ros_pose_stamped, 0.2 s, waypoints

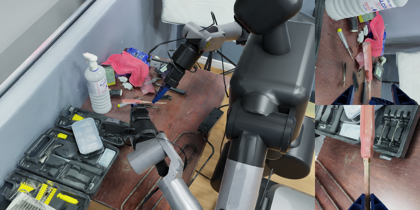R 361 11 172, 35 67 -66, 39 -74 -55, 6. L 390 136 234, 59 -68 -43, 12 -45 88, 41. Camera 22 746 1131, 26 -58 -77, -91 -41 0
right_pose: {position: {x: 0.3614, y: 0.0107, z: 0.1723}, orientation: {x: -0.901, y: -0.126, z: -0.240, w: 0.338}}
right_gripper: {position: 0.0056}
left_pose: {position: {x: 0.3900, y: 0.1365, z: 0.2338}, orientation: {x: 0.818, y: 0.214, z: 0.235, w: 0.479}}
left_gripper: {position: 0.0408}

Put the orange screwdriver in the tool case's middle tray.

right_pose: {position: {x: 0.3580, y: 0.0438, z: 0.1909}, orientation: {x: -0.899, y: -0.084, z: -0.236, w: 0.359}}
right_gripper: {position: 0.0000}
left_pose: {position: {x: 0.3901, y: 0.1363, z: 0.2341}, orientation: {x: 0.818, y: 0.214, z: 0.235, w: 0.480}}
left_gripper: {position: 0.0402}
